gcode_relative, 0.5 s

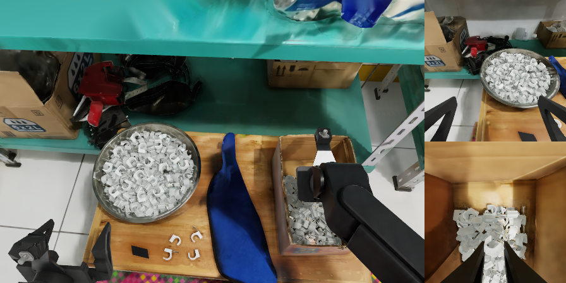R 578 -199 65, 28 0 -96, 4 -100 1, 23. L 437 238 165, 93 2 -38, 2 -100 -1, 99. Camera 340 -21 711, 46 6 -89, 8 -100 -3

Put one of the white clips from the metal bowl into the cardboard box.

T1 G91 G1 X0.2 Y-0.2 Z-12.7 A0.0 B0.0 C-0.1 S6.7
